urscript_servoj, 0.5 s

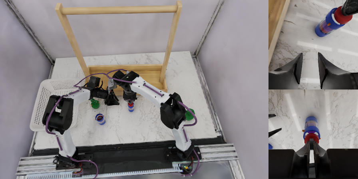R joints 42 120 108 -71 13 52, 309 -27 116, 24 -6 -97, -16 -99 2, 7. L joints -18 114 67 -15 58 37, 340 59 56, -2 -89 -46, -93 -15 33, 30. Camera -105 -36 965, 50 -2 -87, -6 -100 -1
servoj([0.7396, 2.0927, 1.8909, -1.2396, 0.2269, 0.9060]) # right
rq_move(234) # right
servoj([-0.3067, 1.9847, 1.1628, -0.2559, 1.0202, 0.6382]) # left
rq_move(166) # left

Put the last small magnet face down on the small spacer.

servoj([0.7328, 2.1001, 1.8809, -1.2220, 0.2362, 0.9063]) # right
rq_move(255) # right
rq_move(164) # left
